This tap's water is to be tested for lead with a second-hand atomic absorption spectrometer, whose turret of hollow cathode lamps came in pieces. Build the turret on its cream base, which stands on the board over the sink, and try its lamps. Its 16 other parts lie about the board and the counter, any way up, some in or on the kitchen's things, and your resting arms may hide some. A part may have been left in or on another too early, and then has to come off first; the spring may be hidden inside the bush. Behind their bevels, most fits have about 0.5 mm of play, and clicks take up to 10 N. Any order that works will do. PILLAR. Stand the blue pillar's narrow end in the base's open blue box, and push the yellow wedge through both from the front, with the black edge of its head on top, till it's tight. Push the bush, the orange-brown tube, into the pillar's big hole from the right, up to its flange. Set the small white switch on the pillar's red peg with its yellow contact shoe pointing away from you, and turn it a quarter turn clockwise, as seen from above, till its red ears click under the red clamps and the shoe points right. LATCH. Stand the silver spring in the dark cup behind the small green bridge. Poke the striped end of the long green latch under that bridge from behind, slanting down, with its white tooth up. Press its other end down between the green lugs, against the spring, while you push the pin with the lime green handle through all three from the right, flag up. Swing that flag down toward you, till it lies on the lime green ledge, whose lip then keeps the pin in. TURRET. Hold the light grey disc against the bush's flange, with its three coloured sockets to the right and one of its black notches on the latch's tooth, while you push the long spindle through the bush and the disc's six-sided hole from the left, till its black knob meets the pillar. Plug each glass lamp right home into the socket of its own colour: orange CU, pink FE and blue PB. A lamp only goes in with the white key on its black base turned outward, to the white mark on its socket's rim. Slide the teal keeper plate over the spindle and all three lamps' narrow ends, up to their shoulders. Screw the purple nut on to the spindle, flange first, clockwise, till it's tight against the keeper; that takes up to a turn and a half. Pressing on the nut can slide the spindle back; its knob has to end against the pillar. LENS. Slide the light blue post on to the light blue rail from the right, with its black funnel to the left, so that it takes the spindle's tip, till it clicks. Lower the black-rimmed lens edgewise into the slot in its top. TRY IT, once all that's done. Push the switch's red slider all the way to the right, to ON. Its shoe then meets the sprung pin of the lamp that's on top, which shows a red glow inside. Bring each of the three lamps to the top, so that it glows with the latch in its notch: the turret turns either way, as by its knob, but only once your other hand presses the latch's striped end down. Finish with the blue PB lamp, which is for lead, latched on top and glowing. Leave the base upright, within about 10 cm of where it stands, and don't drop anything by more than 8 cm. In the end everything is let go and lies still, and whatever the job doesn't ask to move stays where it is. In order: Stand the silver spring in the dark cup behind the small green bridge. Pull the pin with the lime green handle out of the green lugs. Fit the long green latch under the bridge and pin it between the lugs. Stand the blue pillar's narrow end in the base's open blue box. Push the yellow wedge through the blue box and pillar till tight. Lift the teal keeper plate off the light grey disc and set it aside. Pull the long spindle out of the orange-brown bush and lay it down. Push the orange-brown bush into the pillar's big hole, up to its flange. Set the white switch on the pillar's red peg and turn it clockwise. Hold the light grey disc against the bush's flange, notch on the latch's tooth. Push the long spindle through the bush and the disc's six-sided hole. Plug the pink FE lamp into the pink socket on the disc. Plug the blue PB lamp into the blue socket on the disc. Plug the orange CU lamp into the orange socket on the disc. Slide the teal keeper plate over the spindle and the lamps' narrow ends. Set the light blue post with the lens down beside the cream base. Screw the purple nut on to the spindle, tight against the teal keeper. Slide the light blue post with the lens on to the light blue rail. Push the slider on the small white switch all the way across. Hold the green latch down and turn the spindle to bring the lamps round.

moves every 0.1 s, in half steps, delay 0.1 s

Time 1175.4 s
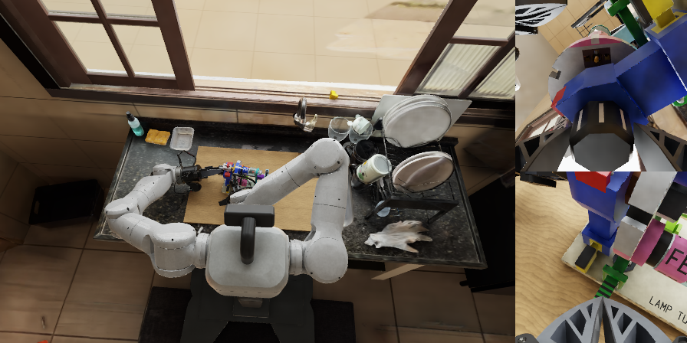C562 R477781372480582553594501534000e553686362 L465773398599484505510581558056e388737332

R496508504
R496508504
R498506504
R498506504
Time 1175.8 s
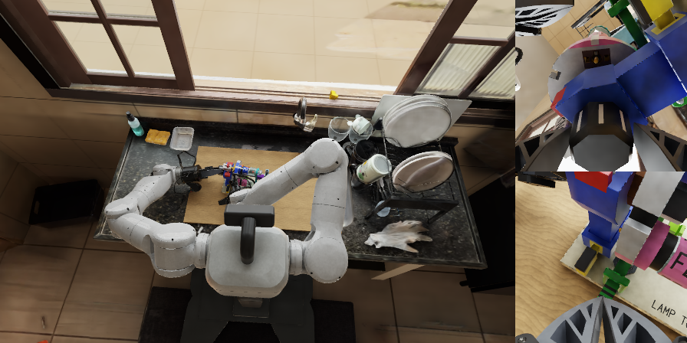C562 R477782373480582553594501534000e553686362 L465773398599484505510581558056e388737332

R496508504
R496508504
R496508504
R498506504
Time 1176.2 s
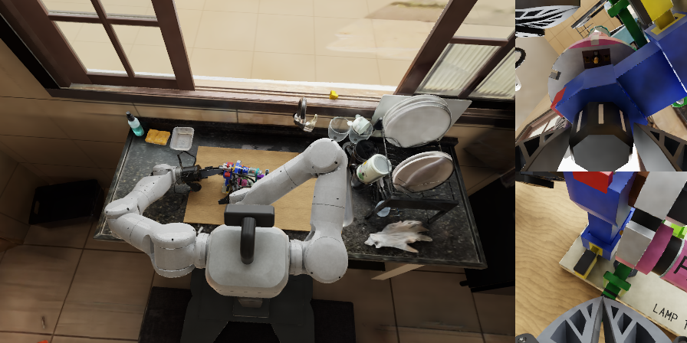C562 R476783374480582553594501534000e552687362 L465773398599484505510581558056e388737332

R498506502
R498506502
R498504502
hold
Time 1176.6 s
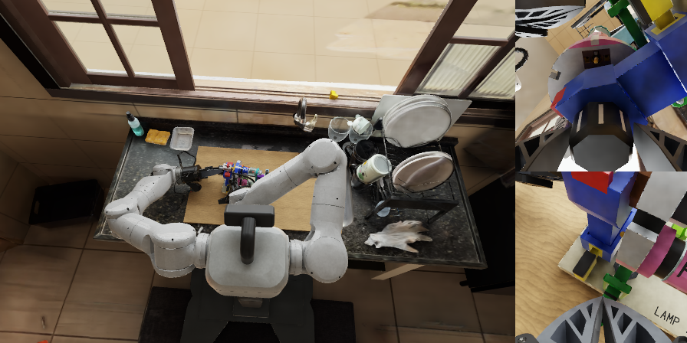C562 R476784375480582553594501534000e552687363 L465773398599484505510581558056e388737332

hold
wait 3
R500508498502502500500 L500500500500498500460
R500512496 L500500500500498500460
R502514496 L498500500500500500460
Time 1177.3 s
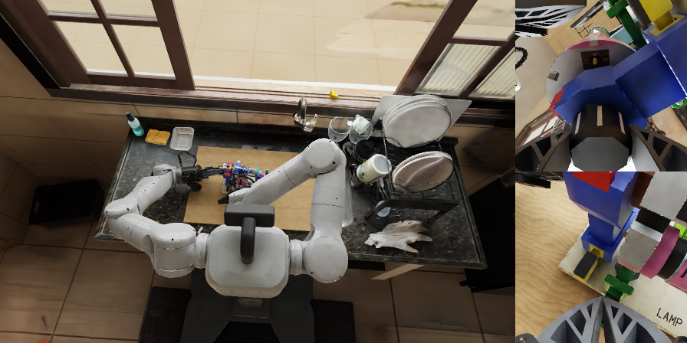C562 R476785375480582554594501534000e551688363 L465773398599484505510581558042e388737332

R502512498 L498500500500500500461
R500508500502502500500 L498500500500500500461
R500508500 L498500500500500500461
R502510500
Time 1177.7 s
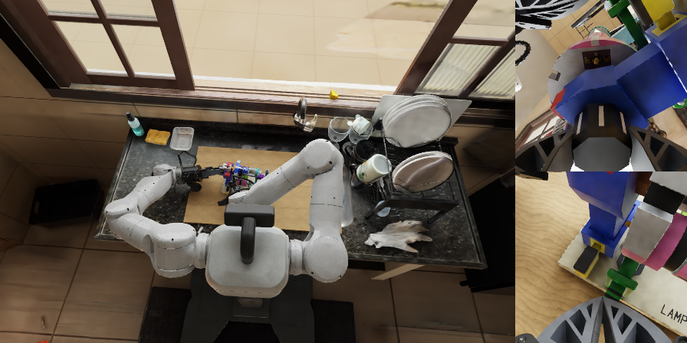C562 R476787375480581555594501533000e550689363 L465773398599484505510581558040e388737332

R504512500
R504510500
R502510500
R502510500
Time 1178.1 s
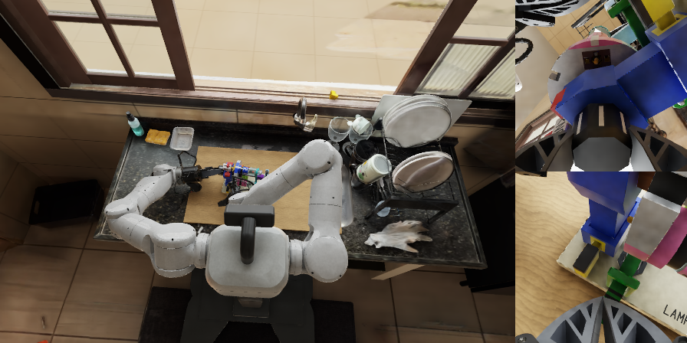C562 R476788375480581555594501533000e549690363 L465773398599484505510581558040e388737332

R504508500
R504508500
R504510500
R504512500
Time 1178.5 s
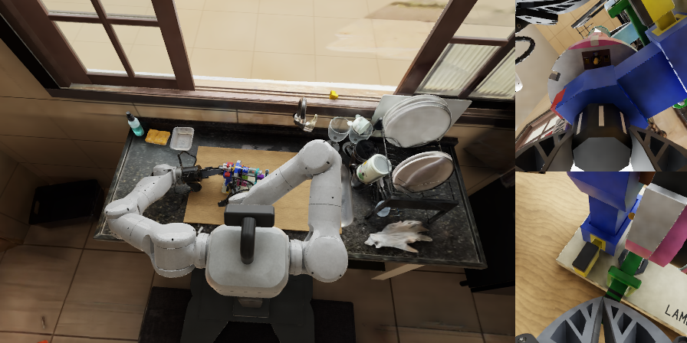C562 R476790375480581555594500533000e549691364 L465773398599484505510581558040e388737332

R502510500
R502510500
R502510500
R502510498
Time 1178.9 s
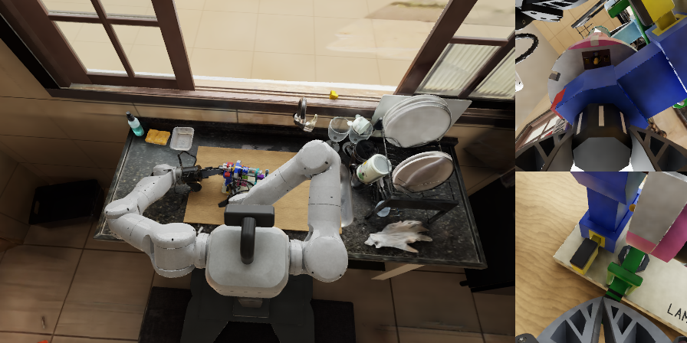C562 R476791375480581555594500533000e548692364 L465773398599484505510581558040e388737332

R502506498
R502504498
R504504498
R504504498
R502504498
R502504498
R502504498
R504504498
R504504498
R504504498
R504504498
R504504498
R504504498
R504504498 L498500500492498501490
R504504498 L498500502484496501490
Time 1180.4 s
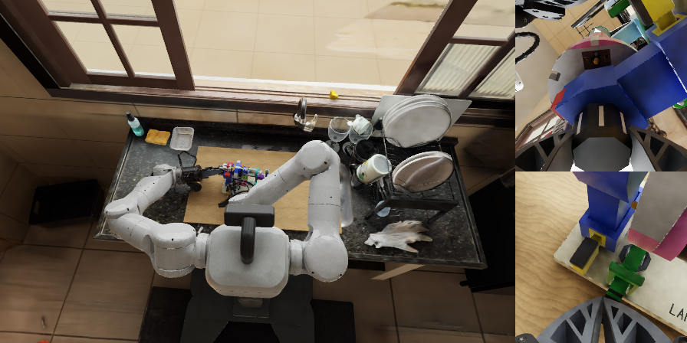C562 R476792375480581555594500533000e548692364 L465773398599484505510581557040e388737331

R504504498 L498500502480496501490
R504504498 L498500500480496501490
R504504498 L498500500480496501490
R504504498 L498502502480496501490
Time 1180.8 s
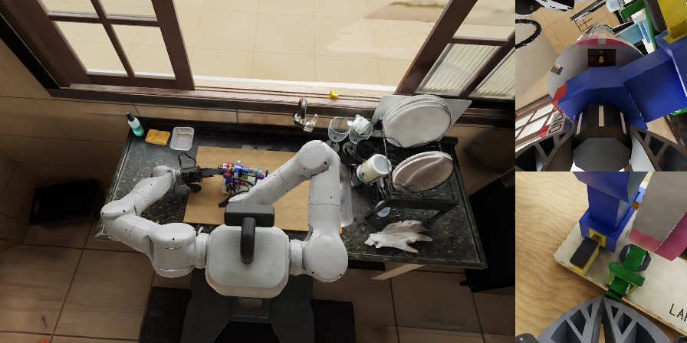C562 R476792375480581555594500533000e548692364 L465773398599486509508589546040e386736330

R504504498 L498502502480498501490
R504504498 L500502500480498503490
R504504498 L500502500480496503490
R504504498 L498502500480496503490
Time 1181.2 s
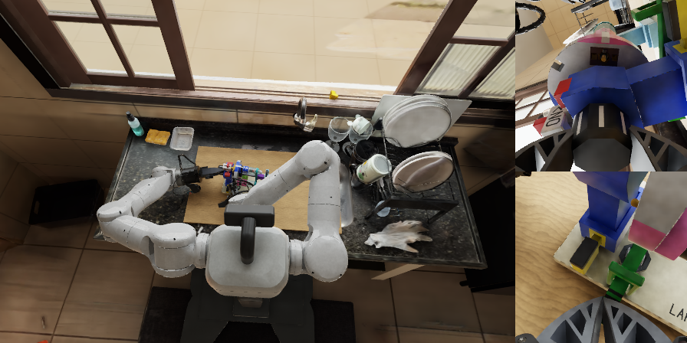C562 R476792375480581555594500533000e548692364 L465773398599489513506594532040e384734328

R504504498 L498502500480496503490
R504504498 L498502500480498503490
R504504498 L498502500480498503490
R504504498 L498502500480496503490
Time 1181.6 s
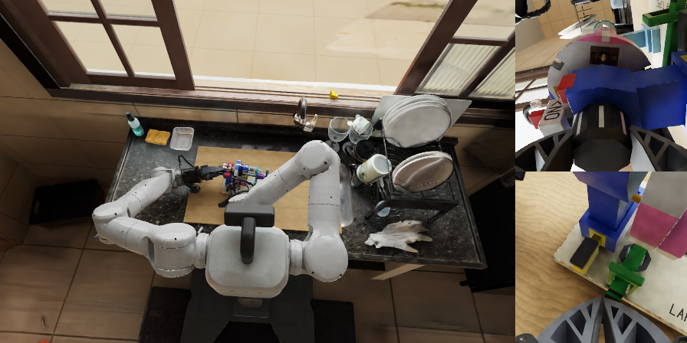C562 R476792375480581555594500533000e548692364 L465773398599493516504598518040e382731326

R504504498 L498502500480496503490
R504504498 L498502500480496503490
R504504498 L498502500480498505490
R504504498 L500502500480498505490
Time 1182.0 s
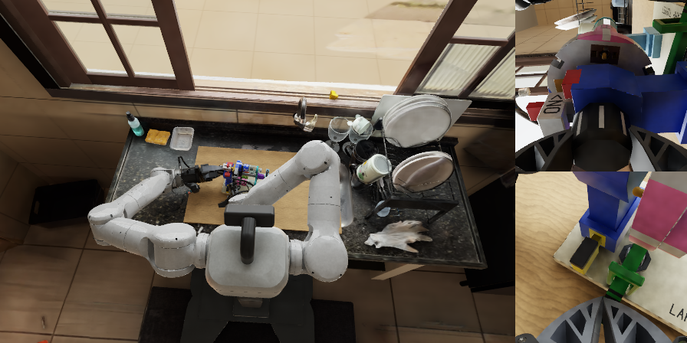C562 R476792375480581555594500533000e548692364 L465773398598498518501600504040e380729324

R504504498 L500502500482496505490
R504504498 L498502500482496503490
R504504498 L498502500480498503490
R504504498 L498502500480498505490
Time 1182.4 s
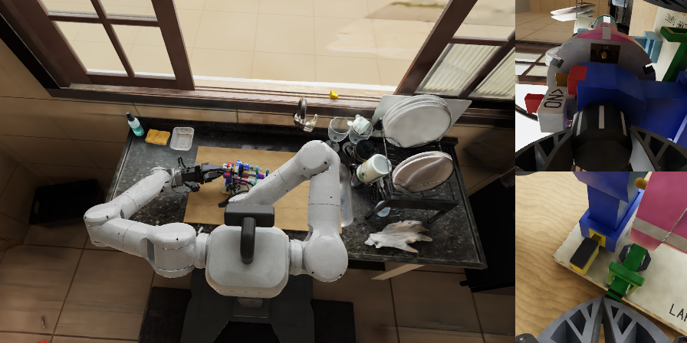C562 R476792375480581555594500533000e548692364 L465774398598503520499599489040e379727323

R504504498 L498502500480498505490
R504504498 L498502500480498505490
R504504498 L498502500482498505490
R504504498 L498502500482498505490
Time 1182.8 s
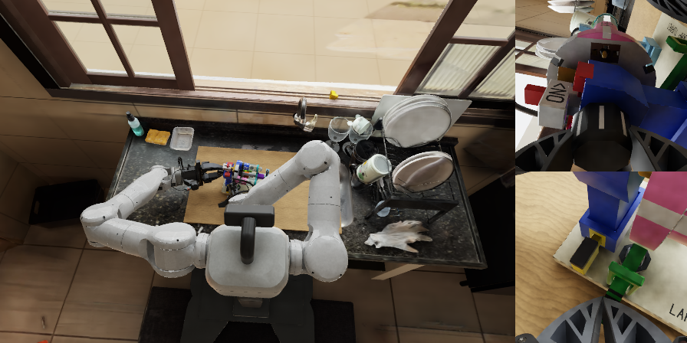C562 R476792375480581555594500533000e548692364 L465774398597509521496597475040e378724322

R504504498 L498502500488498503490e498484506
R504504498 Le498488506
R504504498
R504504498
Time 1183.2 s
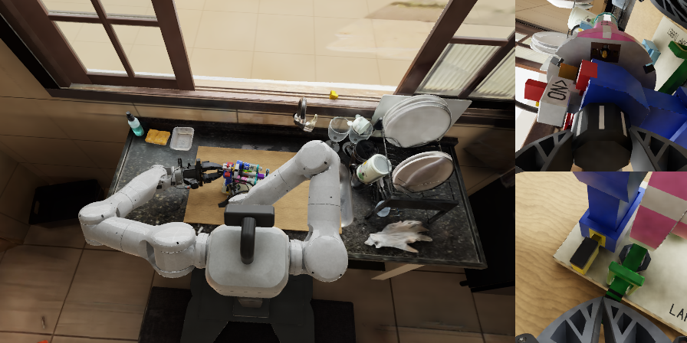C562 R476792375480581555594500533000e548692364 L465774398597512521495595468040e377722322

R504504498
R504504498
R504504498
R504504498
R504504498
R504504498
R504504498
R504504498
R504504498
R504504498 L500502500490500503490
R504504498 L500502500480500503490
R504504498 L500502500478502506490
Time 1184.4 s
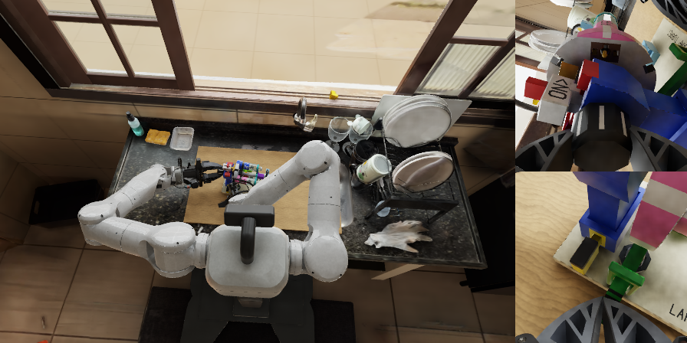C562 R476792375480581555594500533000e548692364 L465774398597514520494593464040e377721323

R504504498 L500502500478502506490
R504504498 L500502500476500506490
R504504498 L500502500476500506490
R504504498 L500502500478500506490
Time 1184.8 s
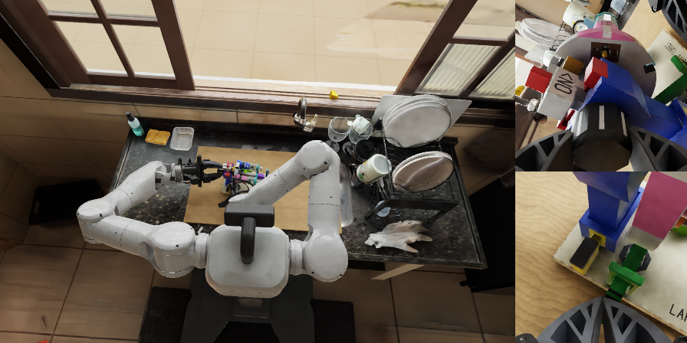C562 R476792375480581555594500533000e548692364 L465774398597520517491585448040e377719323

R504504498 L500502500478500506490
R504504498 L500502500476500504490
R504504498 L500502500476502504490
R504504498 L500502500478502506490
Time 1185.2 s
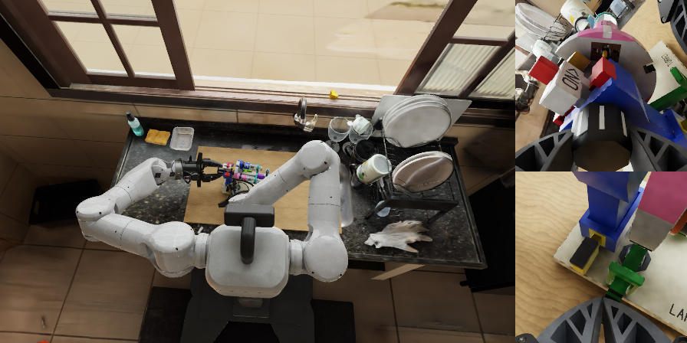C562 R476792375480581555594500533000e548692364 L465774398596525513489574434040e377717325

R504504498 L500502500478500506490
R504504498 L500502500476500506490
R504504498 L500502500476502506490
R504504498 L500502500478502506490
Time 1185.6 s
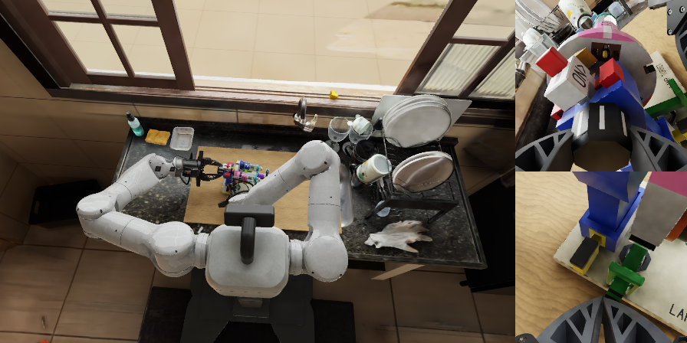C562 R476792375480581555594500533000e548692364 L465774398595530508487561422040e378716327

R504504498 L500502500478500506490
R504504498 L500502500478500506490
R504504498 L500502500478502504490
R504504498 L500504500476502504490
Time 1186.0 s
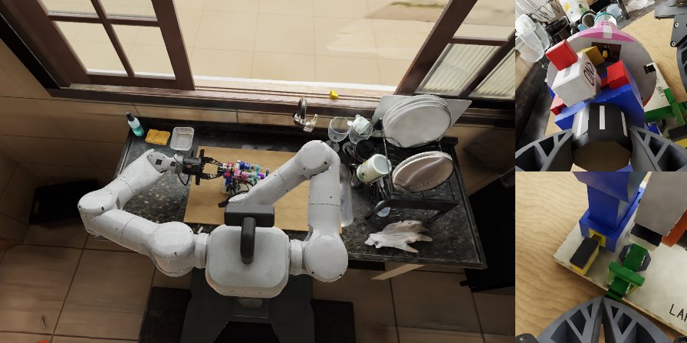C562 R476792375480581555594500533000e548692364 L465774398594534503486547413040e379715329

R504504498 L500504500476502506490
R504498498 L500502500484502505490
R504494498 L500502500490500503490
R502490500 L500504500492500503490
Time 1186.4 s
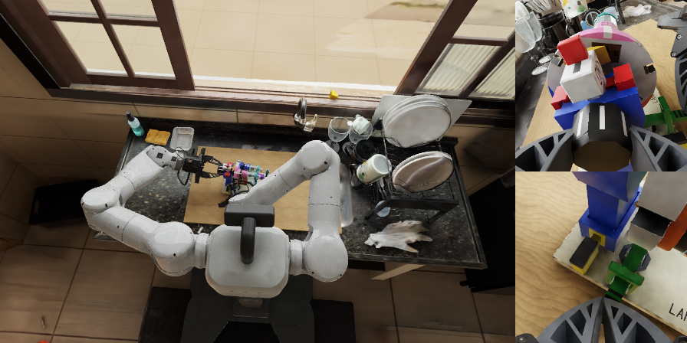C562 R476792375480581555594500533000e548692364 L465774398593536497484534407040e380715332

R502488500 L500504500492502503490
R502488500 L500502500492502503490
R502488502 L500504498494500502490
R500490502
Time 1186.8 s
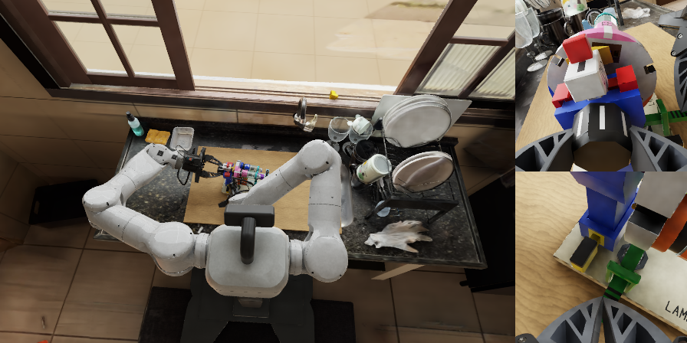C562 R476790374481582554594500533000e548691364 L465774398593537495484528406040e381715333

R500490502 L500504498496500500490
R500488502 L500504500494500500490
R500488502 L500504500494502502490
R500488502 L500504498494500502490
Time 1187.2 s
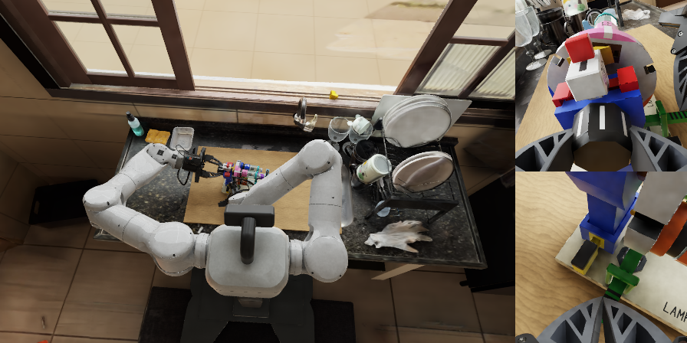C562 R476789374481582554594500533000e549690363 L465774398593537494484526405040e381715333

R500488502 L500504498494500502490
R500488502 L500504498492500503490
R500488502 L500504500492500503490
R500488502 L500504500494500502490
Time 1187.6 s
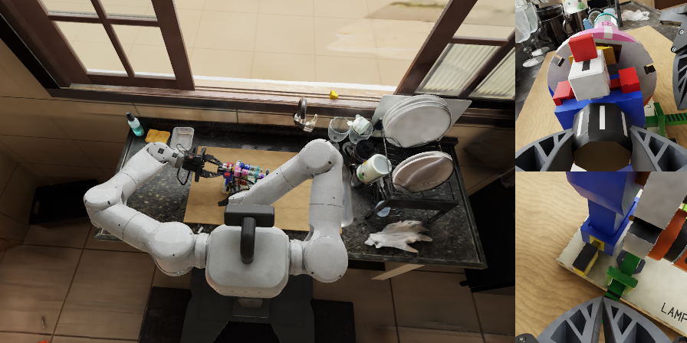C562 R476787374481582554594500533000e549689363 L465774397592538493484521404040e381715334

R500488502 L500504498494500500490
R502492502
R502494502 L500504498488502503490
R500496502 L500504498478502506490
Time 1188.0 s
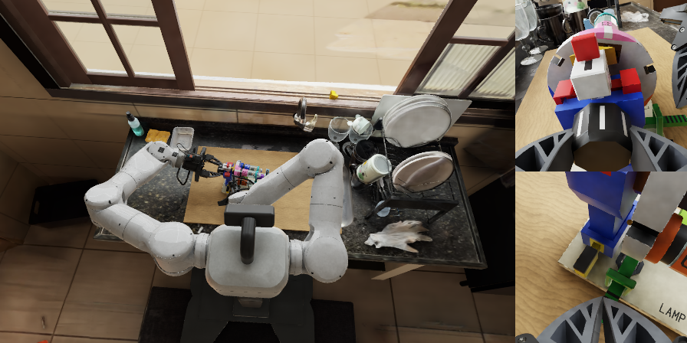C562 R476786374481582554594500533000e550689363 L465774397592538491484517403040e382715335

R500496502 L500504500482502505490
R500496502 L500504498488500503490
L500504498488500503490
L500504498488500503490
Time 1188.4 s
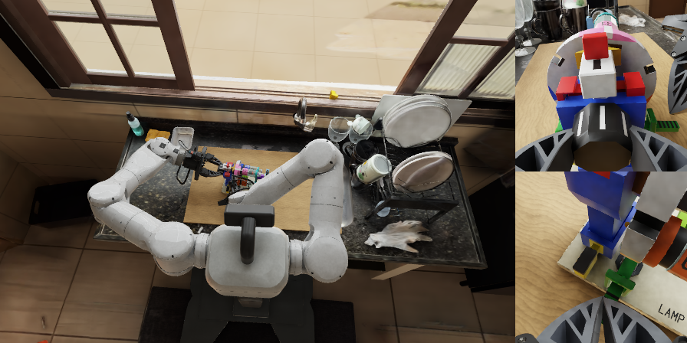C562 R476786375481581555594500533000e550688363 L465774397591538487483506402040e384716337

L500504498488500503490
L500504498488500503490
L500504498488502503490
L500504498490502503490
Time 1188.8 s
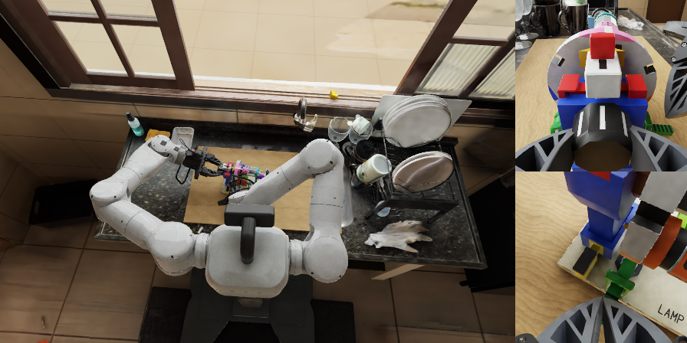C562 R476786375481581555594500533000e550688363 L465774397591539484483498401040e385716339

L500504498490500503490
L500504498488500503490
L500504498488502503490
L500504498488502503490
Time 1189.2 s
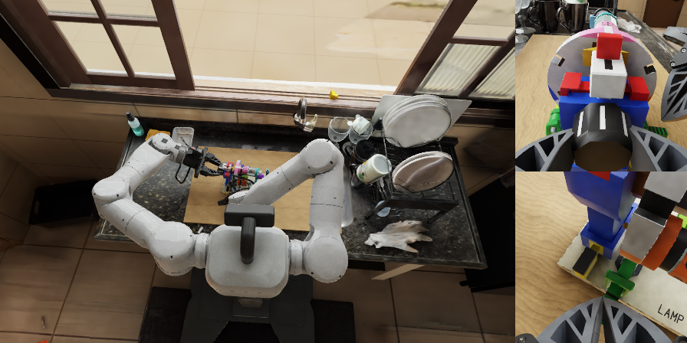C562 R476786375481581555594500533000e550688363 L465774397590538481483490402040e386716341

L500504498492500503490
hold
hold
hold
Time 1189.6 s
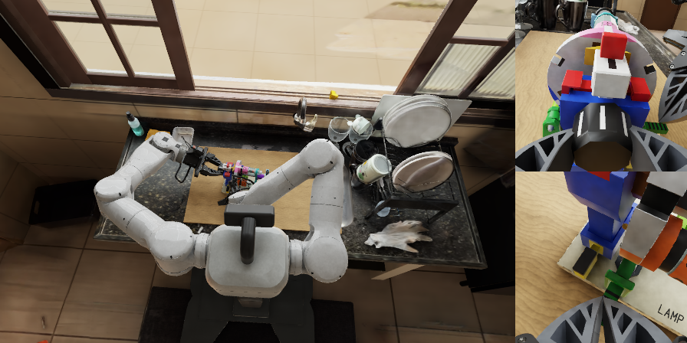C562 R476786375481581555594500533000e550688363 L465774397590538479483486402040e387716342

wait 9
R500506500
R500510500
R500518498
R500520498
R500520498
R500514498
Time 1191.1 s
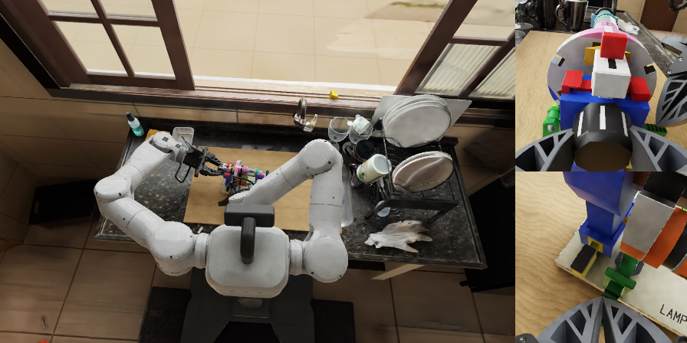C562 R476788375481581555594500533000e549690363 L465774397590538479483486402040e387716342

R500514498
R500516498
R500520498
R500516498
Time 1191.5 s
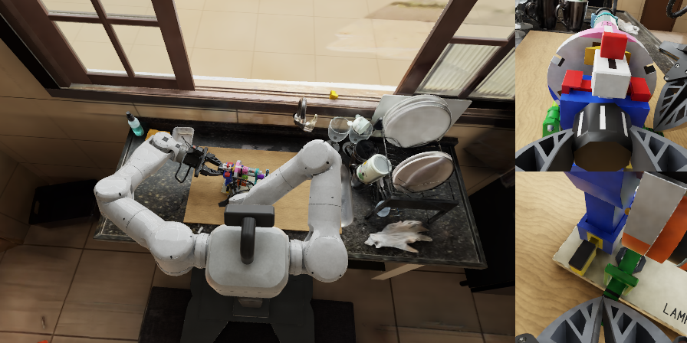C562 R476790375481581555594500533000e548691364 L465774397590538479483486402040e387716342

R500510498
R500508498
R500506498
R500506498
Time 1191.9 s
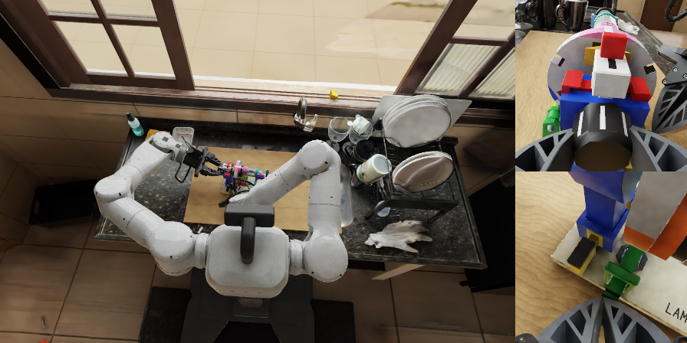C562 R476791375481581555594500533000e548692364 L465774397590538479483486402040e387716342

R500504498
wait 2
L500502500512500497490
L500502500524500496490
L500502500526500496490
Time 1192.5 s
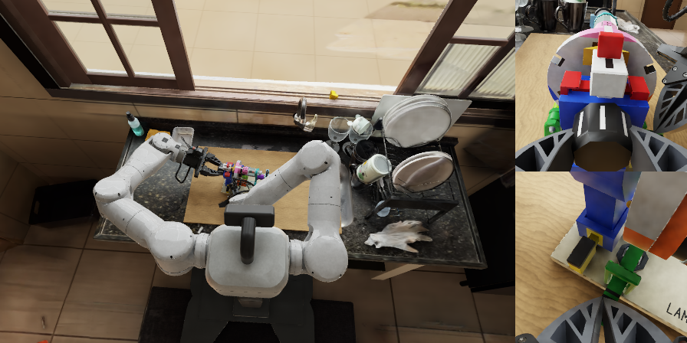C562 R476792375481581555594500533000e548692364 L465774397590539481483492402040e386716341

L500502500526500496490
L500502500528500496490
L500502500528500496490
L500502500526498494490
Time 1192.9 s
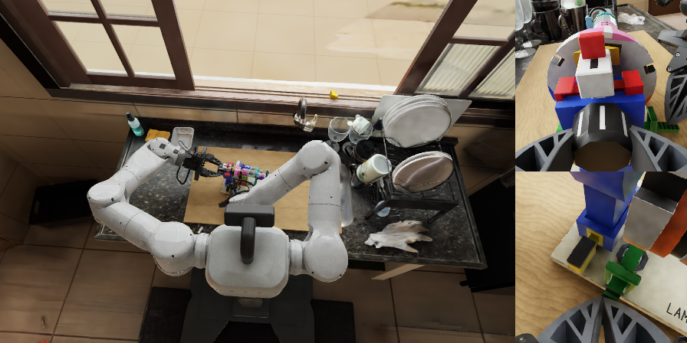C562 R476792375481581555594500533000e548692364 L465774397591539488482513402040e383715336

L500502500526498494490
L500502500526500496490
L500502500526500496490
L500502500526500496490
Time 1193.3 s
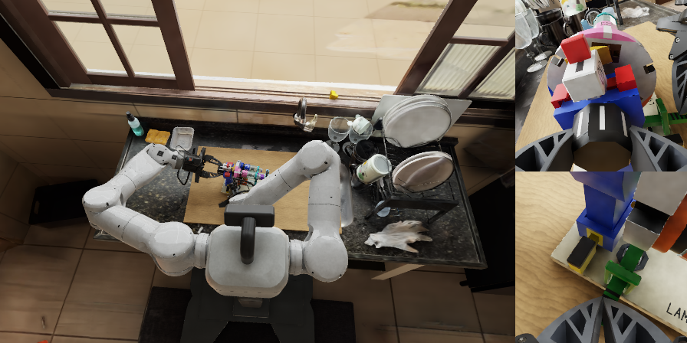C562 R476792375481581555594500533000e548692364 L465774397593537496483532407040e381715332

L500502500526498494490
L500502500526498494490
L500502500526498496490
L500502500526500496490
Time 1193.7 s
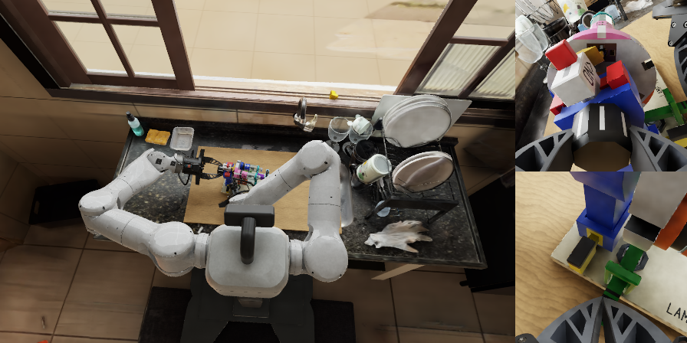C562 R476792375481581555594500533000e548692364 L465774398594533503485551415040e379716329

L500502500526500494490
L500502502526500494490
L500502500526498496490
L500502500526498496490
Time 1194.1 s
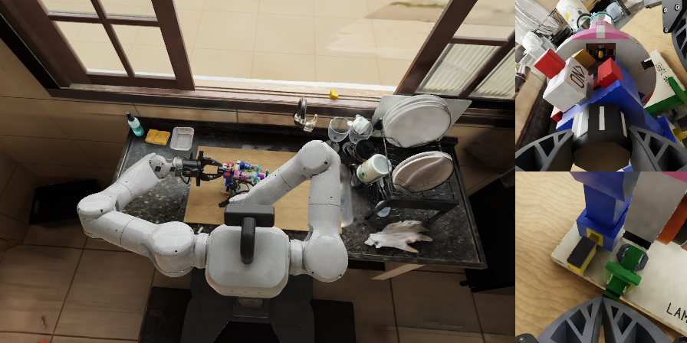C562 R476792375481581555594500533000e548692364 L465774398595529509487567427040e378716326

L500502500526498494490
L500502502526500494490
L500502502524500496490
L500502502526498496490
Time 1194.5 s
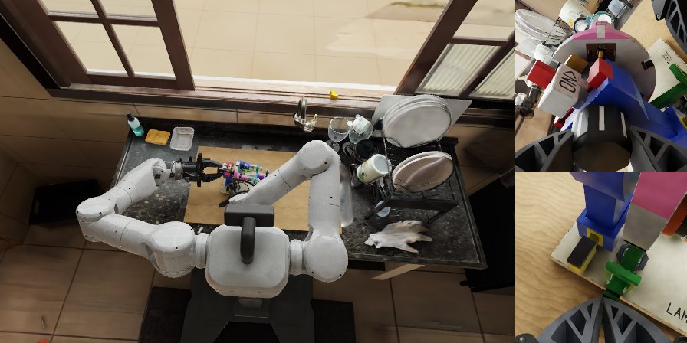C562 R476792375481581555594500533000e548692364 L465774398596523514489581442040e377718324

L500502500526498494490
L500502500526498494490
L500502502526500494490
L500502502526500494490
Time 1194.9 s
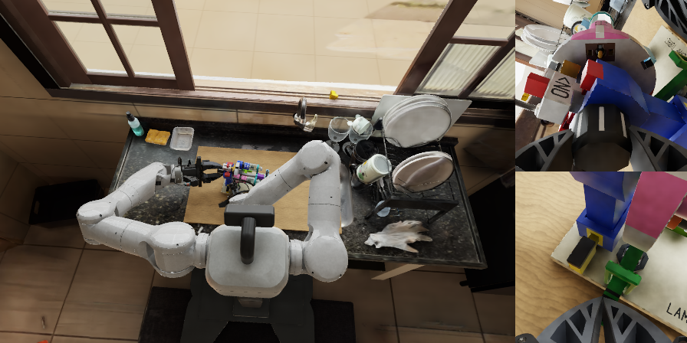C562 R476792375481581555594500533000e548692364 L465774398597516519493591459040e377720323

L500502502526500494490
L500502502526500494490
L500502502526500494490
L500502502526502494490
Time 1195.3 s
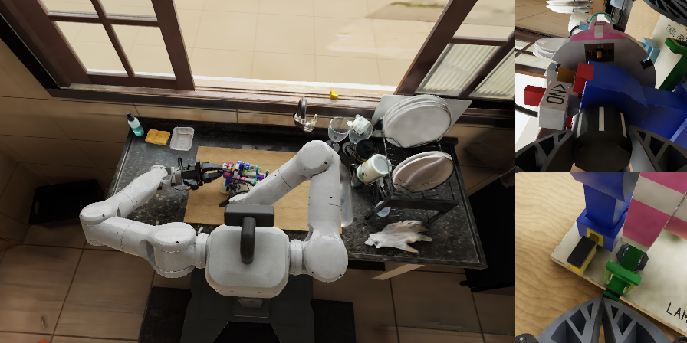C562 R476792375481581555594500533000e548692364 L465774398598509520496597478040e378723323

L500502502526502494490
L500502502526502494490
L500500502526502496490
L500500502526504496490
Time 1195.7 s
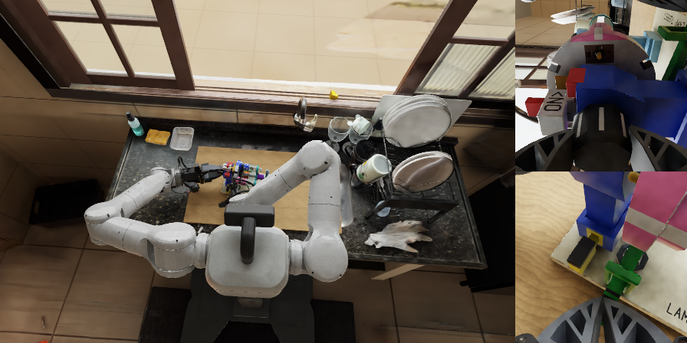C562 R476792375481581555594500533000e548692364 L465773398598501519500600498040e379726324

L500502502526504496490
R500496498 L500502502518502497490
R500492498 L500502502512500497490
R500488498 L500500502510500497490
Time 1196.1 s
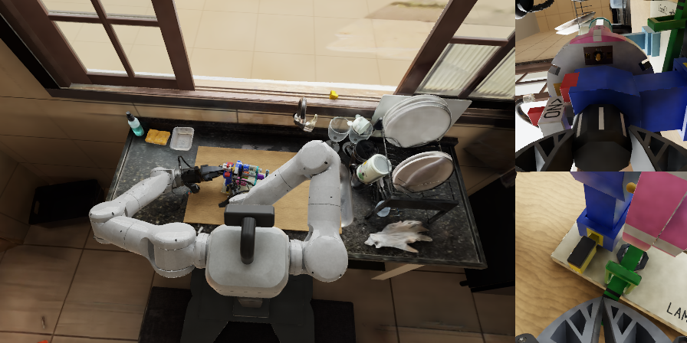C562 R476792375481581555594500533000e548692364 L465773398598496517502599513040e381729326

R500486500 L500500502508502497490
R502488502 L500500502508502499490
R502488502 L500500502508500499490
R500488504
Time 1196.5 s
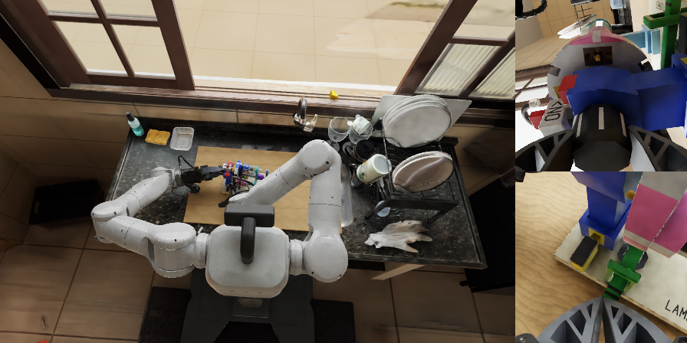C562 R476790374481582554594500533000e548691364 L465773398599493516503598519040e382730327

R498488504 L500502502504500500490
R500486504 L500502502506500500490
R500486504 L500500502506500500490
R500486504 L500500502508500499490
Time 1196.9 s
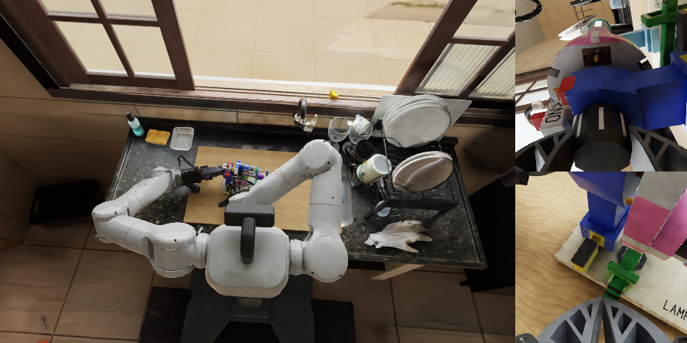C562 R476789374481582554594500533000e549690363 L465773398599493515504597523040e382731327

R500486504 L500502502508500497490
R500486504 L500502502506502498490
R500486504 L500502502506502500490e505498510
R500488504 L500500502506500500490
